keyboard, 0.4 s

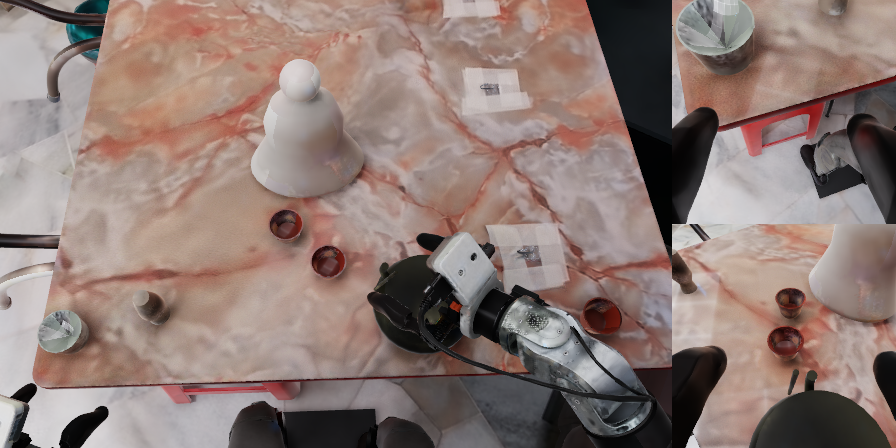R 75 562 198, -69 43 58, 64 -1 77, 75. L -335 678 65, 20 68 70, 96 1 -29, 76. Camera 1059, 0 91 41, 100 0 0

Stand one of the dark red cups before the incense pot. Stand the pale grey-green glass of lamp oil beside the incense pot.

R> a18 r3 w13 k1 q2 l1 L> a8 r6 w8 e2
